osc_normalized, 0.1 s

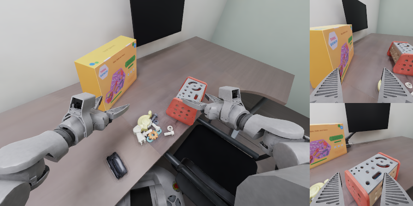R 424 -301 209, 88 15 -45, 17 -99 0, 119. L 434 81 209, 81 -43 -40, -47 -88 0, 119. Base. Head -12 48. Camera 48 11 625, 65 -19 -74, -18 -98 9

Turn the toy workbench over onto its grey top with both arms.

[0.000, 0.000, 0.000, 0.000, 0.000, 0.000, -0.98, 0.000, 0.000, 0.000, 0.000, 0.000, 0.000, -0.98, 0.031, -0.003, 0.000, 0.000, 0.000]
